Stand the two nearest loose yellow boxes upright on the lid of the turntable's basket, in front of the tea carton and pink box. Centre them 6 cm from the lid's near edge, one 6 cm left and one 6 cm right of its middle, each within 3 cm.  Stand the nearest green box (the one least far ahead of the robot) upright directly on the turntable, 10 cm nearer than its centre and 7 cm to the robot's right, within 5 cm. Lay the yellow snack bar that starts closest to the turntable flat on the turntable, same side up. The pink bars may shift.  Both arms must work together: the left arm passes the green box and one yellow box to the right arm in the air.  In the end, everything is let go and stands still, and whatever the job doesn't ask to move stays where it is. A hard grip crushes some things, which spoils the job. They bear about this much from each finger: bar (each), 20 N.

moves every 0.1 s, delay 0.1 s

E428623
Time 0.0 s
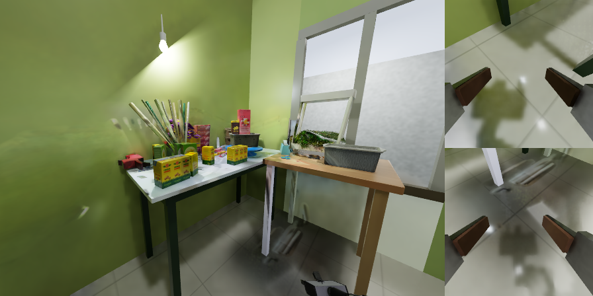C510 R614704402498567574600501501074e620669262 L381717383498567574600503500075e377671243 E498513

E428623
E475577
E499520
hold
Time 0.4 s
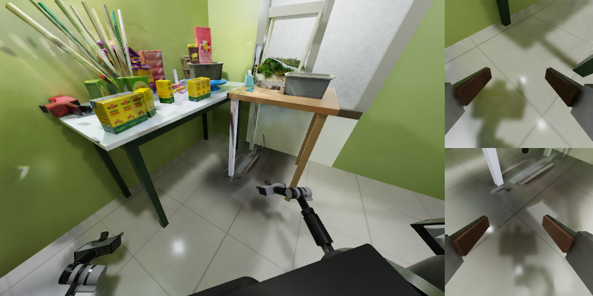C535 R572702421481567572597501525074e611667287 L350715347480567572597503524074e380669210 E486534

hold
R501496496 L499495499498500499500
R501492491 L498489498497500499500
R502491490 L498486499497500499500
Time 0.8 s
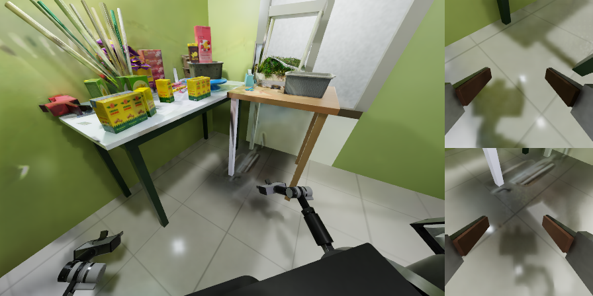C535 R572700419481567572597501525074e611667286 L350713346481569570597502524074e379669210 E486534

R502491491 L499487498497500499500
R502492490 L498486499497500499500
R502492491 L498488499497499499500
R502492491 L499487499497499500500
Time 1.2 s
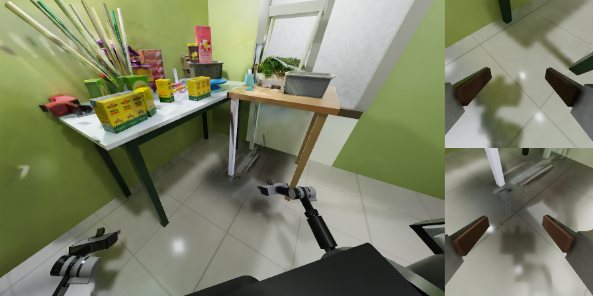C535 R572696415481567572597501525074e612667283 L349708345482573566597502525074e375669213 E486534

R501491491 L499487499497500499500
R501491491 L498486499497500499500
R502492490 L498486498497500499500
R502492490 L498486499497500499500
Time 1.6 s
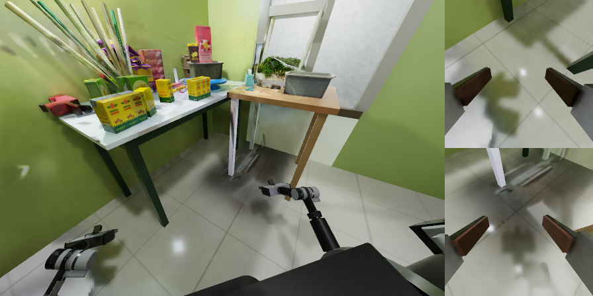C535 R573692411481567572597501525074e613668281 L348702344482576562597502525074e373668217 E486534

R502492491 L498488499497500499500
R502492491 L499488500498500499500
R502491491 L498487499497500499500
R502491491 L498486498497500499500
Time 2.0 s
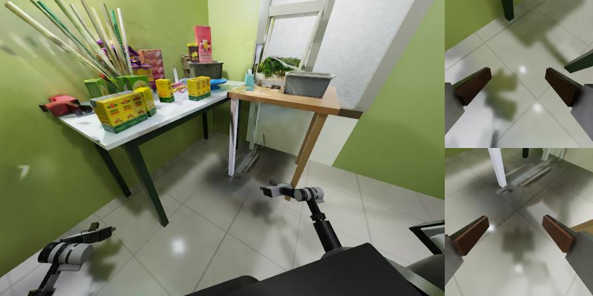C535 R574688407481567572597501525074e614668278 L348697343483580558597501526074e371667221 E486534

R502491490 L498486499497499499500
R502492490 L498487499496499499500
R501492491500501500500 L498487499
R501492491 L498487499498500499500
